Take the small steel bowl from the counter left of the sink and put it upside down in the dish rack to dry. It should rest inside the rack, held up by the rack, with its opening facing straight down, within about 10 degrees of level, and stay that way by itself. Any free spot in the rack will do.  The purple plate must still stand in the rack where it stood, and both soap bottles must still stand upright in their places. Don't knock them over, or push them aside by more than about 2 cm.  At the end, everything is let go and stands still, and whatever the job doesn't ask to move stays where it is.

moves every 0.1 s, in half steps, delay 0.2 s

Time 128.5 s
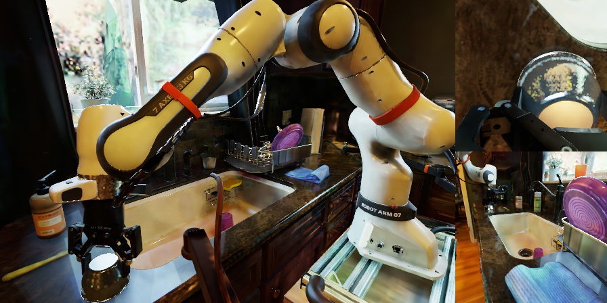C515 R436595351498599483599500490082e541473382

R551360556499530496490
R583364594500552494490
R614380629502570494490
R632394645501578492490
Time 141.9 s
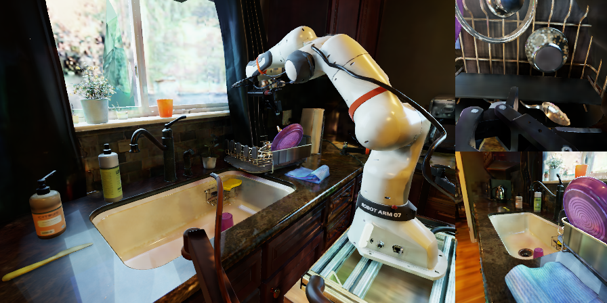C515 R563542578515598509446500584090e574475454

hold
hold
hold
hold
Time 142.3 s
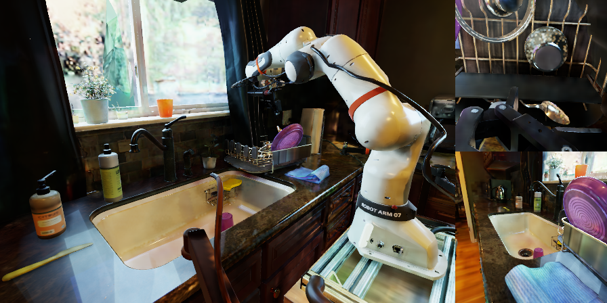C515 R563542579515598509447500585090e574476455

hold
hold
hold
hold
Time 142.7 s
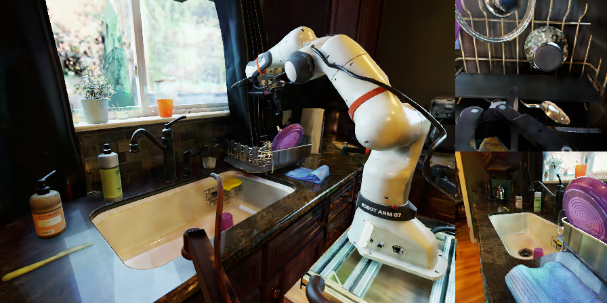C515 R563542579515598509447500585090e574476455

hold
hold
hold
hold
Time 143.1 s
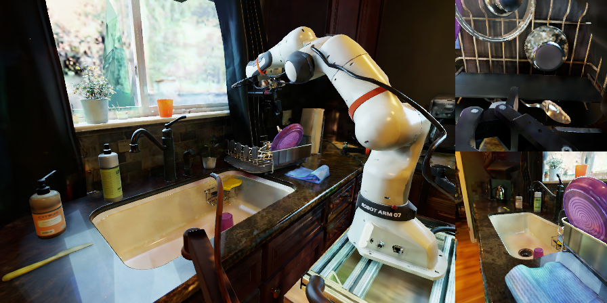C515 R563542579515598509448500585090e575476455

hold
hold
